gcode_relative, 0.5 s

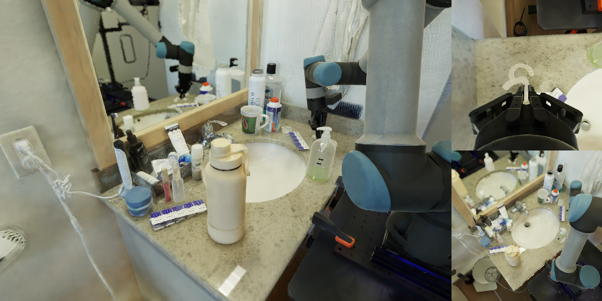R 374 -361 40, -27 2 -96, 7 100 0, 8. Camera 121 582 499, 53 -67 -51, -79 -62 0

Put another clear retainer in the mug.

G91 G1 X78.0 Y49.5 Z53.4 A5.1 B-9.9 C-17.2 S0.2
